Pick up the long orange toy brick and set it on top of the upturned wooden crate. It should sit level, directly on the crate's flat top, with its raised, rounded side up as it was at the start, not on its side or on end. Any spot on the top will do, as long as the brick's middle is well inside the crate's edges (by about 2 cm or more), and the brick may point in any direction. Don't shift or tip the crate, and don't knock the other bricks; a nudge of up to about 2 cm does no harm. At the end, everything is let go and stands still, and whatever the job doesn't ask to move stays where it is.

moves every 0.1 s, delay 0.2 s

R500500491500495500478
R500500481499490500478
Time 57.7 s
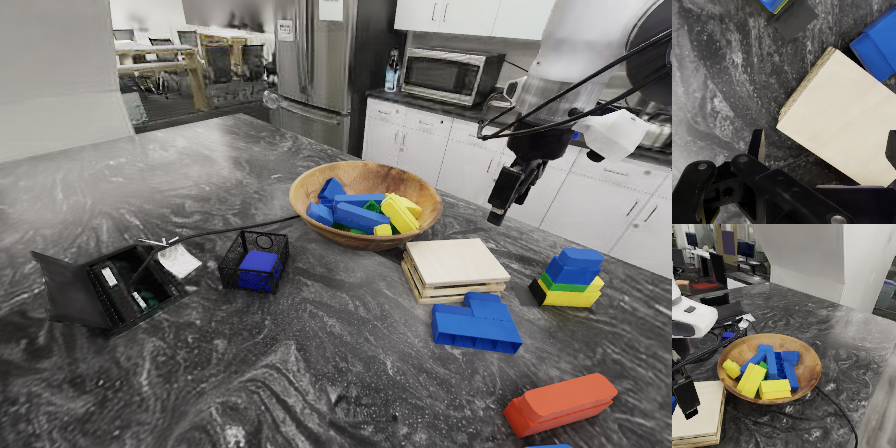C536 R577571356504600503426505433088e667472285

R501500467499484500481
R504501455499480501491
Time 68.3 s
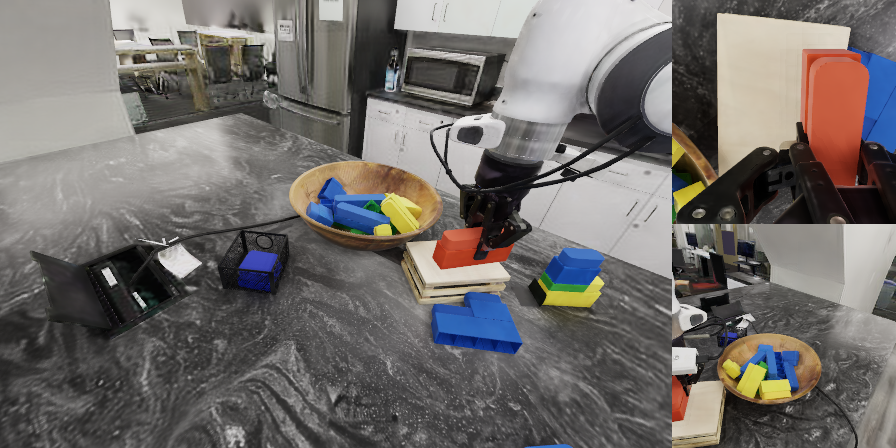C536 R562582346500600498521498402029e661471295

R502502521
R503503518
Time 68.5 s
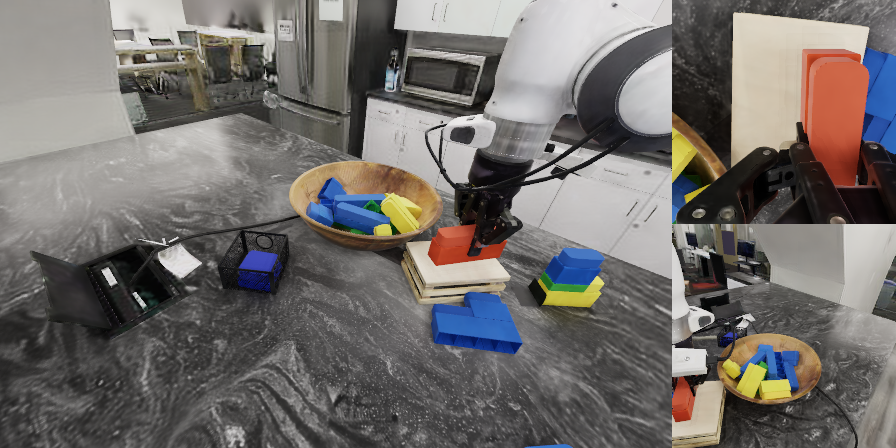C536 R561583349500600498521498402029e658471297

R503503517
R504503516
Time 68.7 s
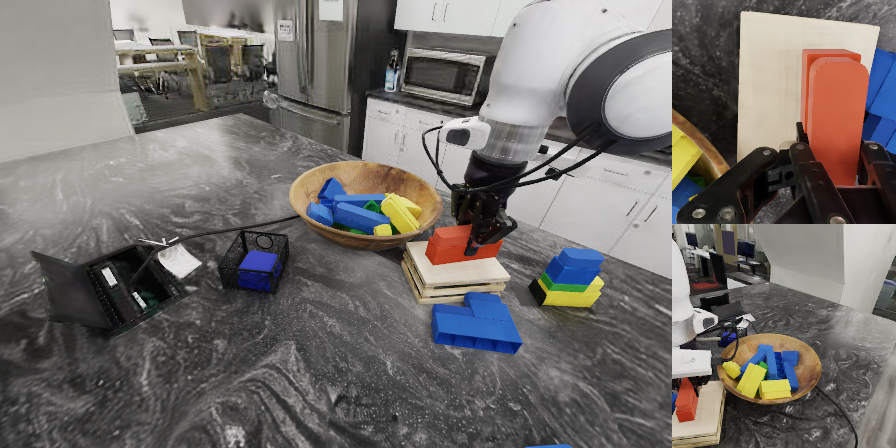C536 R561584350500600498521498402029e657471297

R504503516
R504501515
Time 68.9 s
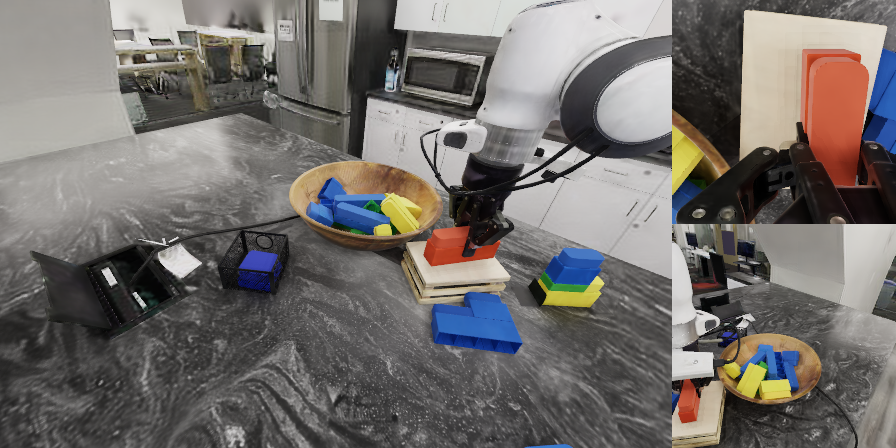C536 R561586351500600498521498402029e656471298

R505498514
R505496513
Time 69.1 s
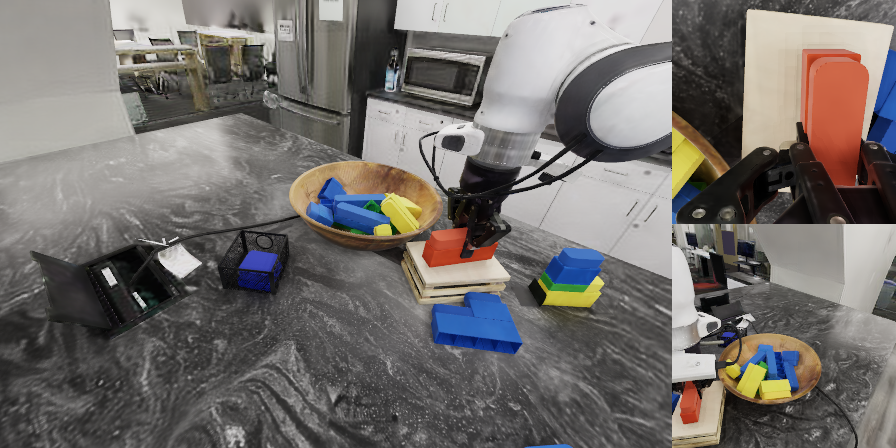C536 R560587352500600498521498402029e654471298

R505494512
R505494512
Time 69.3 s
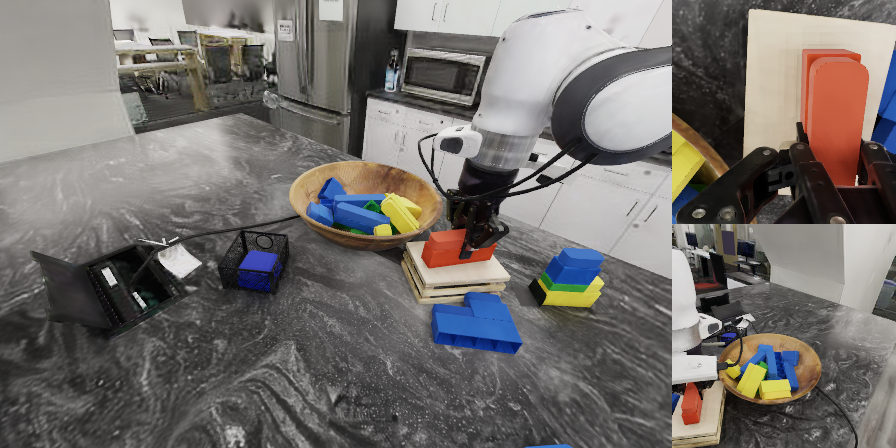C536 R560588352500600498521498402029e654471299

R505494512
R505495510
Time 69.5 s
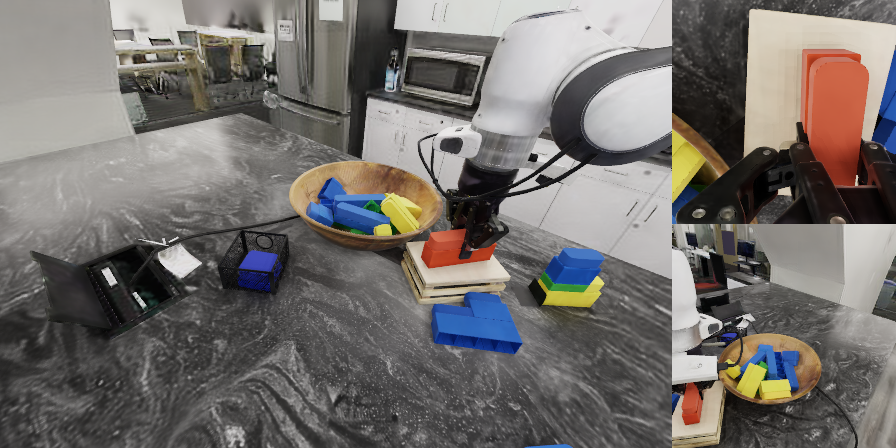C536 R560588352500600499521498402029e654471299

R504496506
R503497502
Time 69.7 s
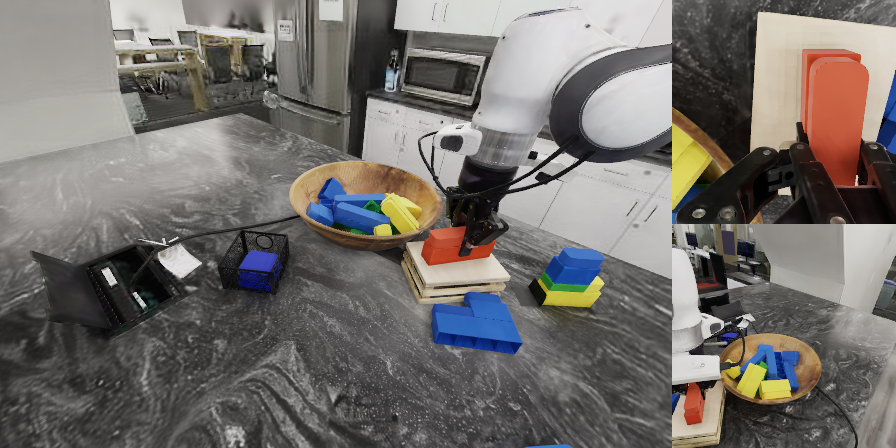C536 R561587354500600499522499402029e654471299

R502497499
R502498498
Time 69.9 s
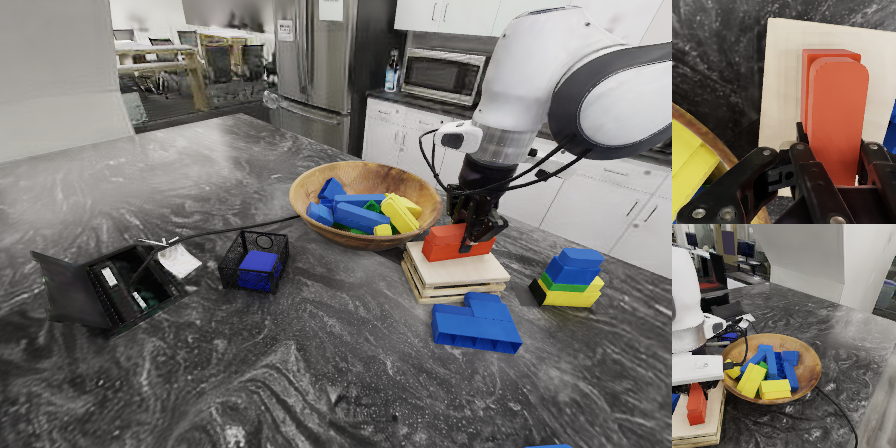C536 R561587355500600500522500403029e654471299

R502498498
R502499498
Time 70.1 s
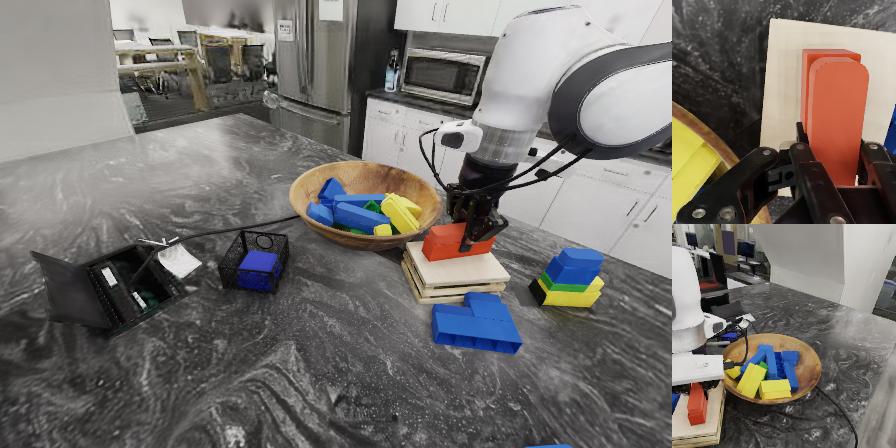C536 R561586356500600500523500403029e654471299

R502499497
R502500497
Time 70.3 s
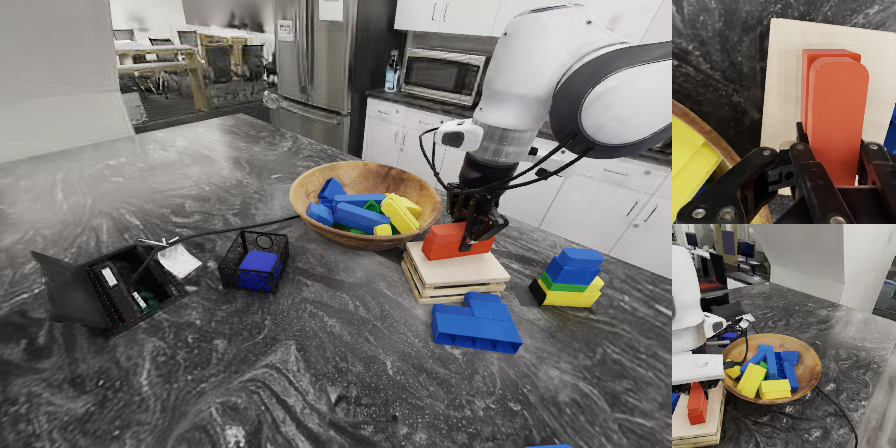C536 R561586356500600500523500403029e654471299

R502501497
R502501497
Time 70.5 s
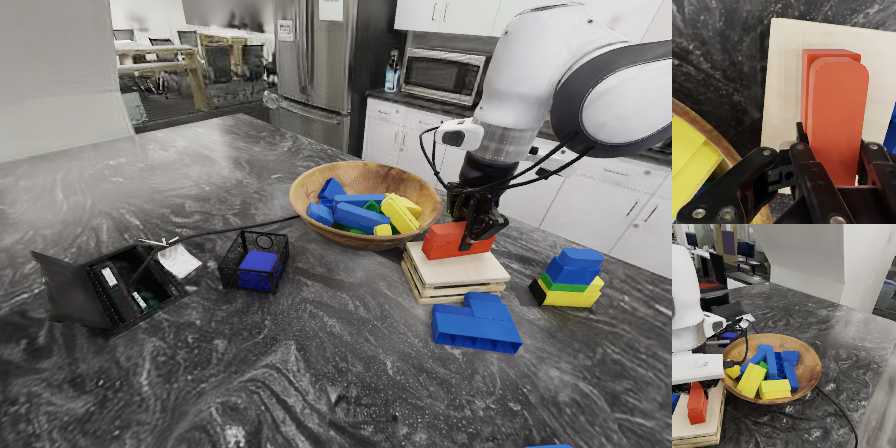C536 R561586356500600500523500403029e655471299

R502501498
R501501498
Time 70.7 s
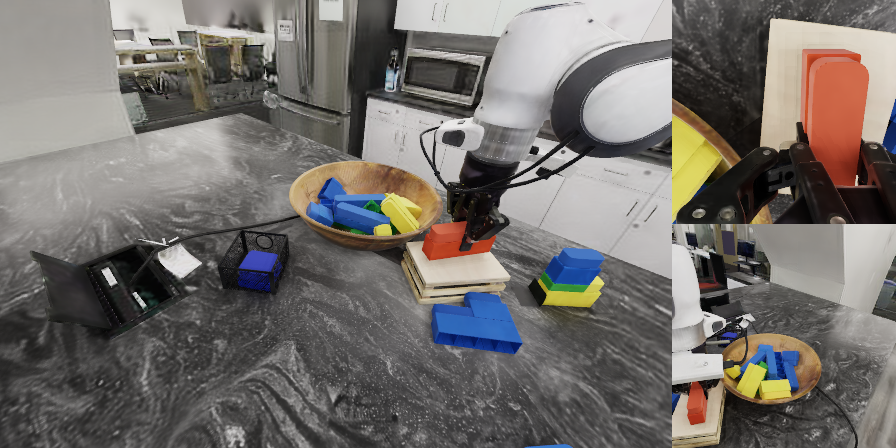C536 R561586355500600500523500403029e655471299

hold
hold
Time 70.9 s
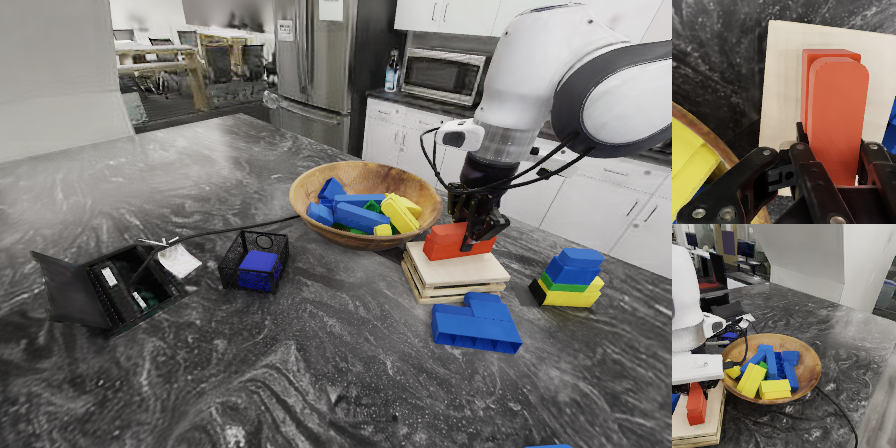C536 R562586355500600500523500403029e655471299

hold
hold
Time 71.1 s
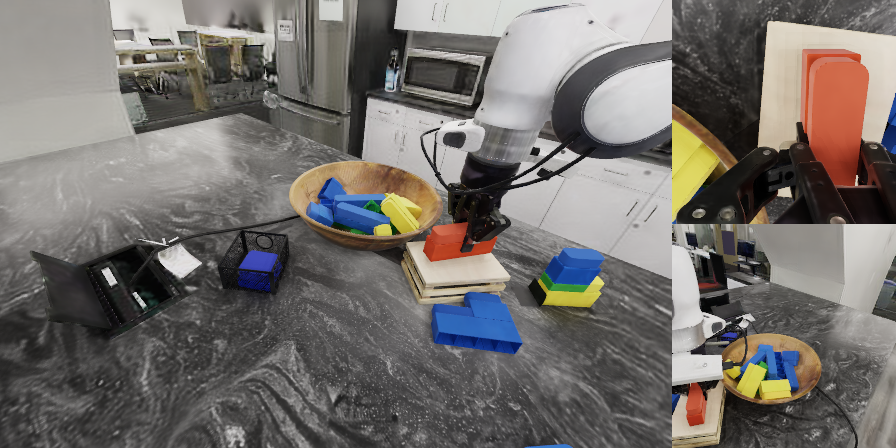C536 R562586355500600500523500403029e655471299

R499503499
R499506500
R499505500
R498507501
R497509501
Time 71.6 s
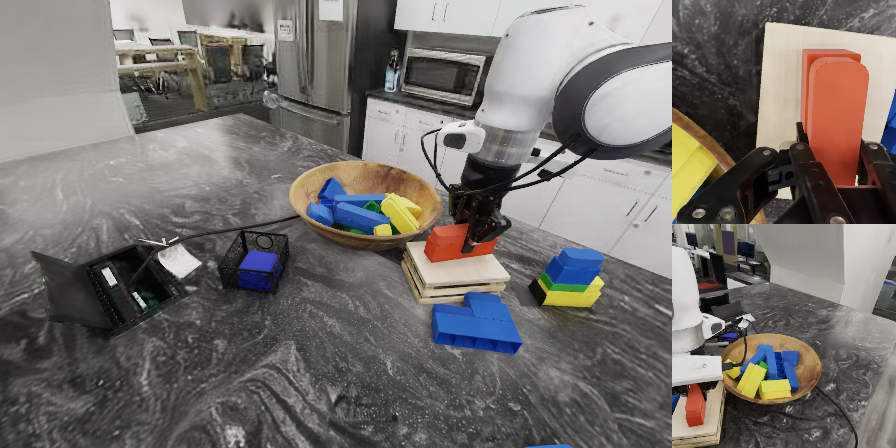C536 R562587355501600500523499403029e655471299

R497508502
R496510502
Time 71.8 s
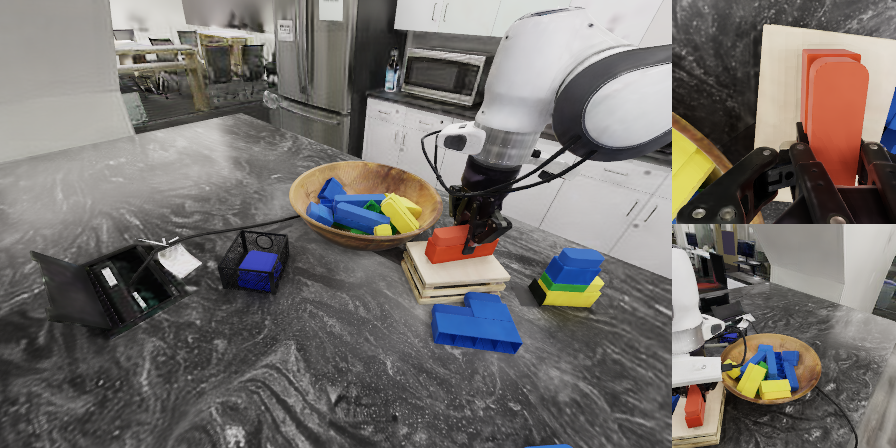C536 R563587354501600499523499403029e655471299

R494512503
R494511504
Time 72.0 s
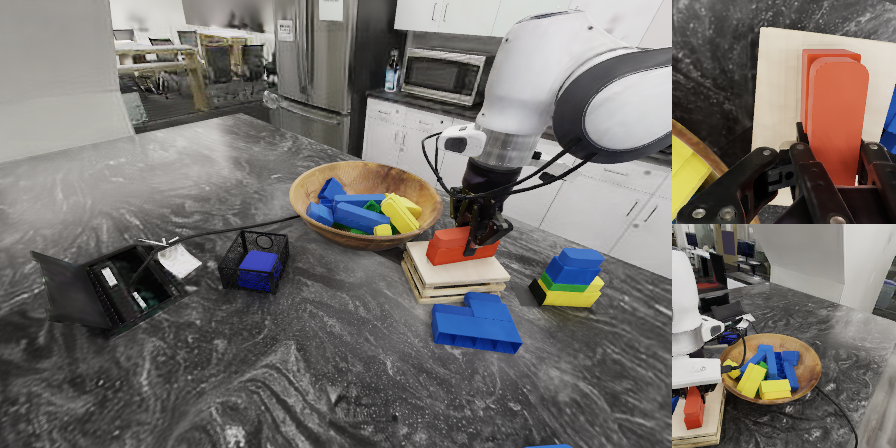C536 R563588354501600499523499403029e655471299

R493512504
R493513504
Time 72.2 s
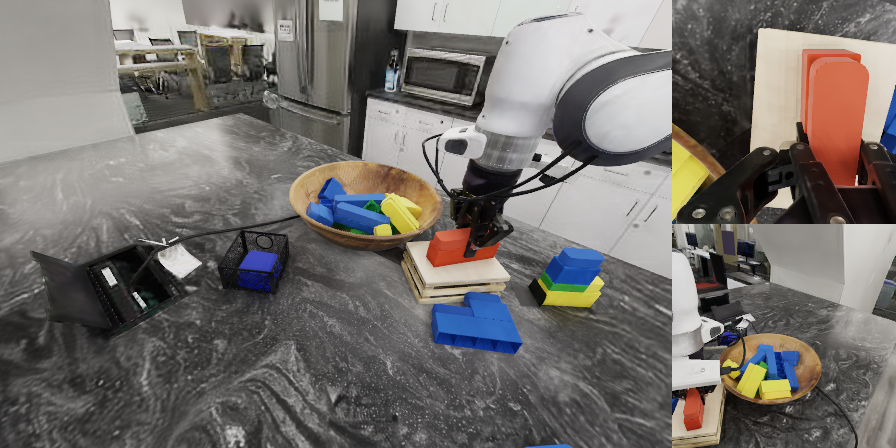C536 R563589354501600499523499403029e655471299

R500500500500500500490
hold
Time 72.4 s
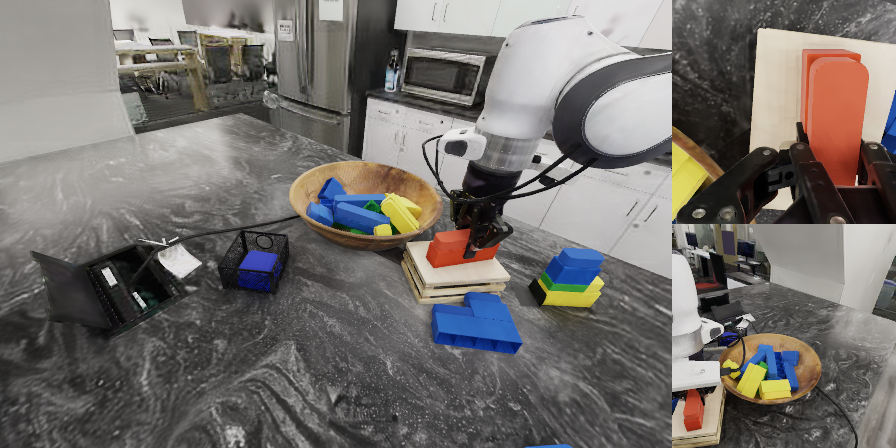C536 R563589354501600499523499403029e655471299

hold
hold
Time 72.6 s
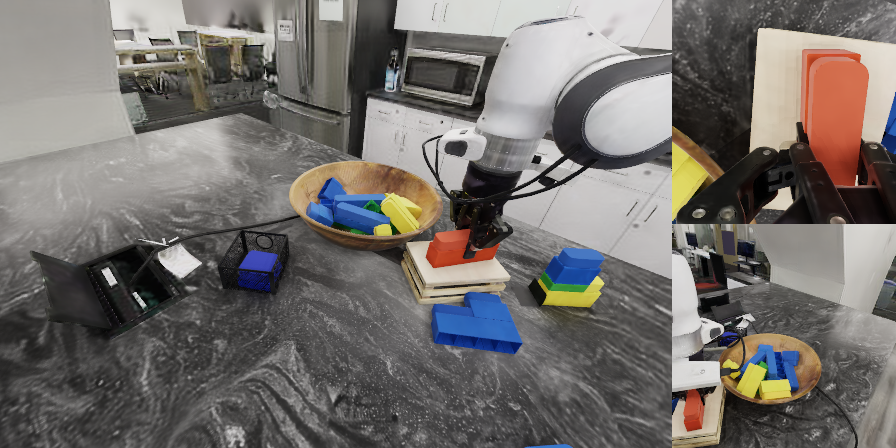C536 R563589354501600499523499403029e655471299

R500500500500500500538
R500500500500500500538
R500499500500500500538
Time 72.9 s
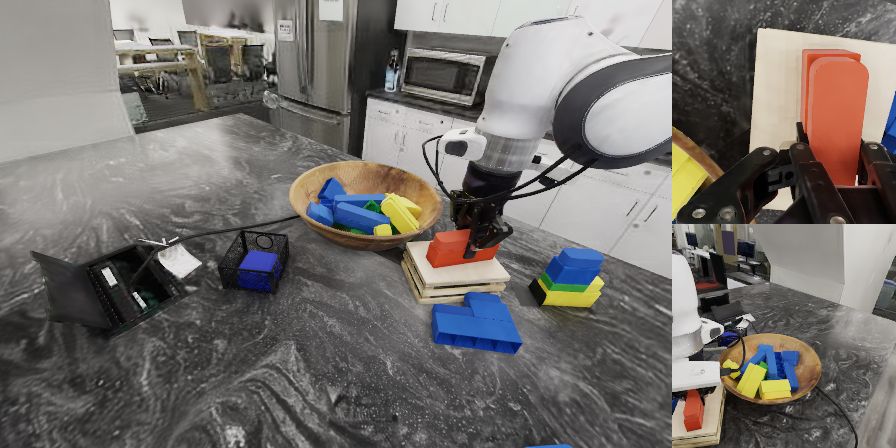C536 R563589354501600499523499403029e655471299

R500499500500500500529
R500496500500500500519
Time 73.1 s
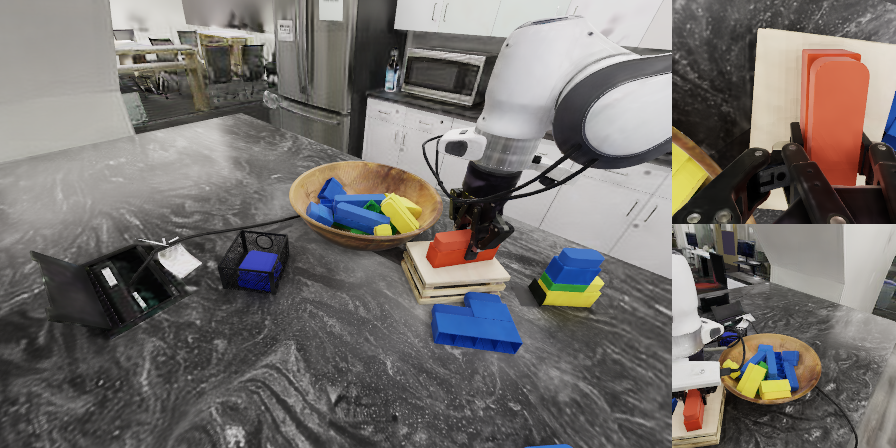C536 R563589354501600499523499403042e655471299

R500493500500500500510
R500481501
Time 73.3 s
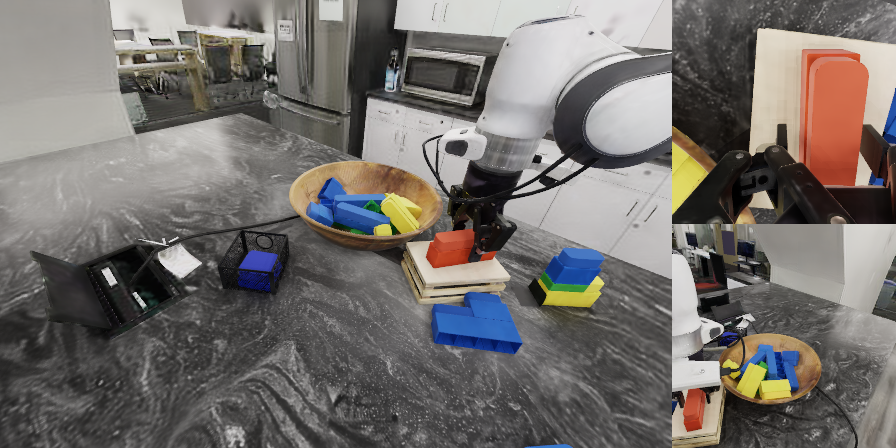C536 R563589354501600499523499403061e655471298

R499470501
R498456502
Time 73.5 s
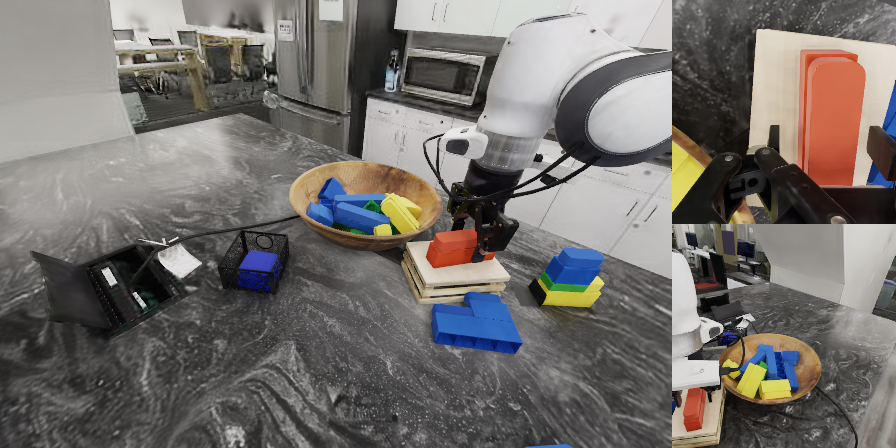C536 R564588353501600499523499403066e656471298

R498446502
R498448503
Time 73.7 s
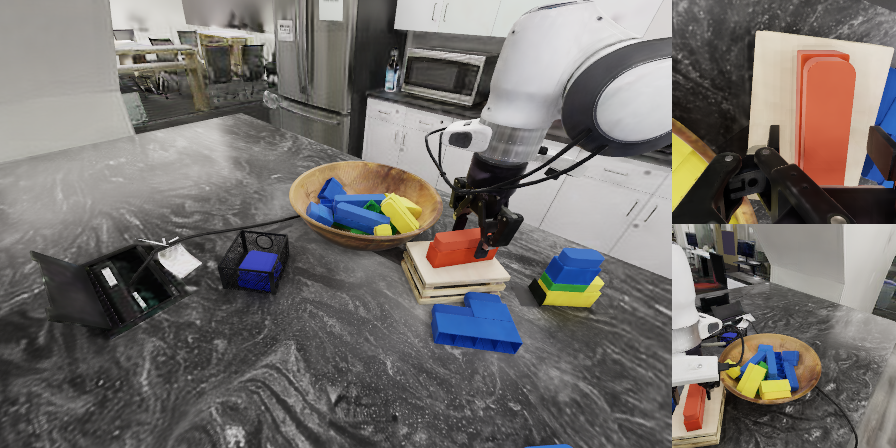C536 R564582353501600499523498403066e658471297

R498453503
R498470503
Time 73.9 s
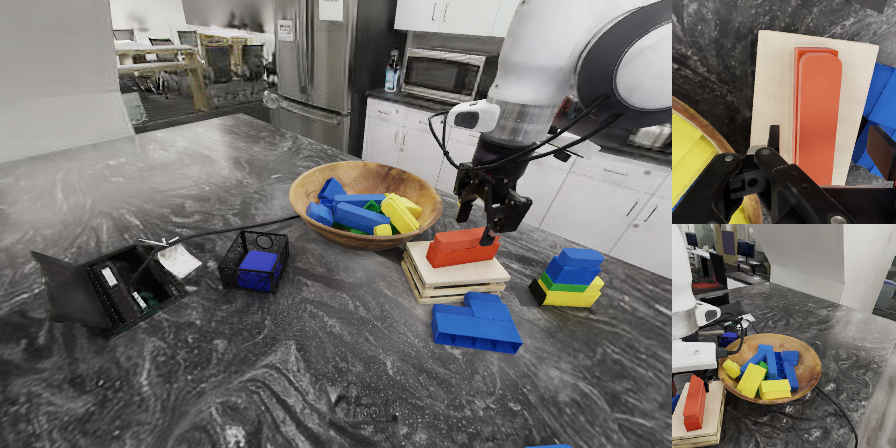C536 R564576353501600499524498403066e661471296

R497485504
R497496504
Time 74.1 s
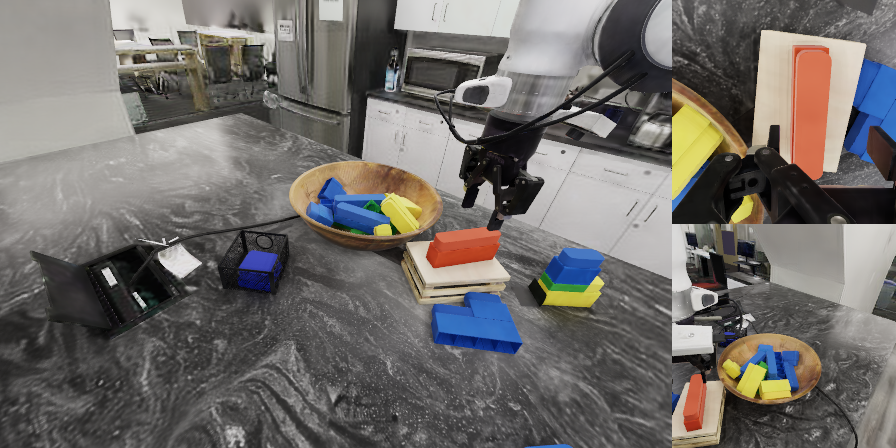C536 R564569353500600499524499403066e664471295

R496501504
R496502504
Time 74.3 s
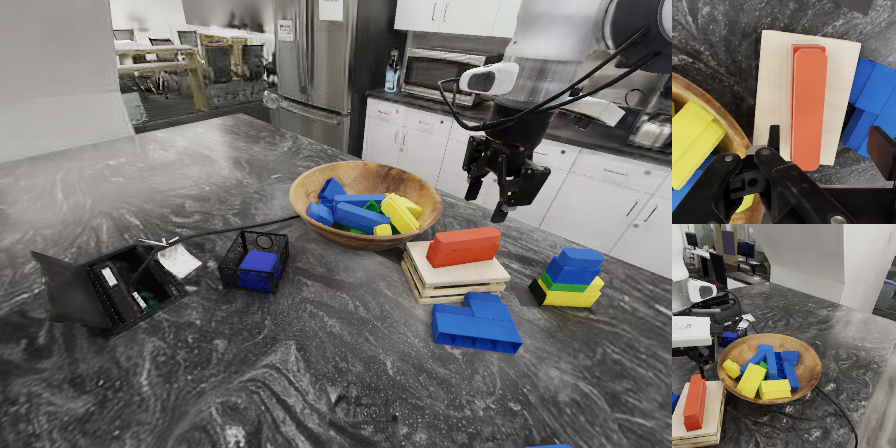C536 R564566353500600499524499403066e665471294

R496502504
R496502504
R496501504
R497501503
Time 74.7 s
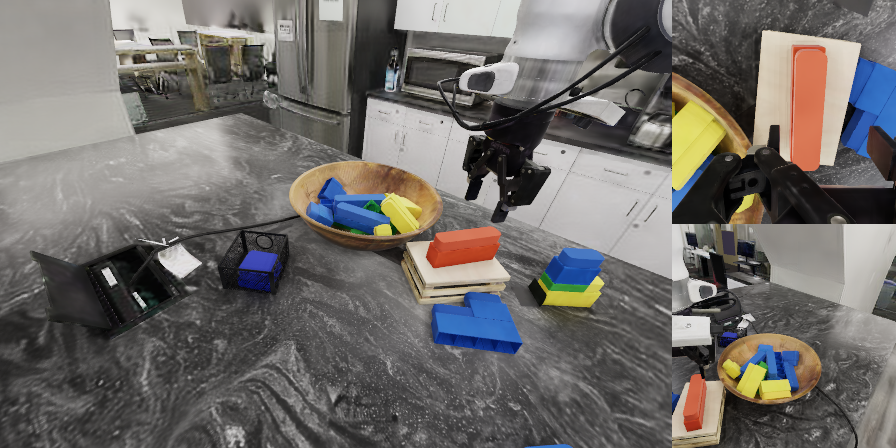C536 R564566353500600499524499403066e664471294

R498501502
hold
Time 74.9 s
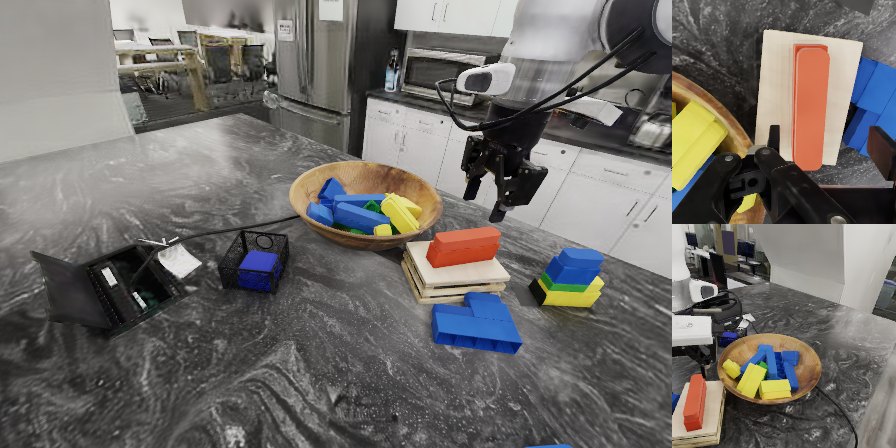C536 R563567354501600499523499403066e663471295

hold
hold
